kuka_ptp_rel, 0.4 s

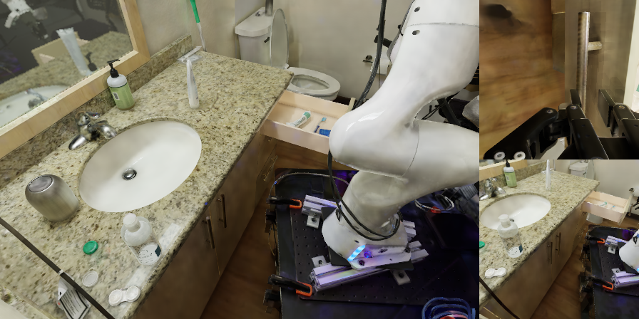R joints -103 27 -16 -128 59 132 -54, 481 -152 -51, 19 51 -84, 33 77 54, 25. Camera -356 276 608, 68 4 -73, 6 -100 0

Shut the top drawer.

PTP_REL {A1 0.37, A2 1.89, A3 1.02, A4 0.51, A5 1.92, A6 1.64, A7 -1.37}
GRIP(25.5)
